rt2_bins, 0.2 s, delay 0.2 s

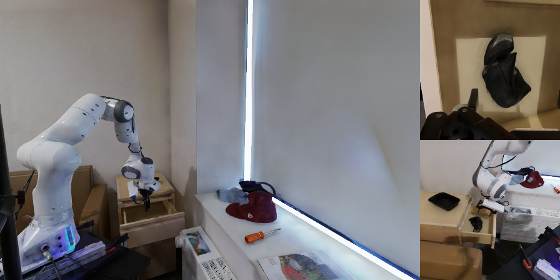R 553 112 -22, 20 27 -94, 57 75 34, 86. Camera -367 -834 579, 88 46 -13, 47 -88 1

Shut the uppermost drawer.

0 116 108 126 130 126 128 0
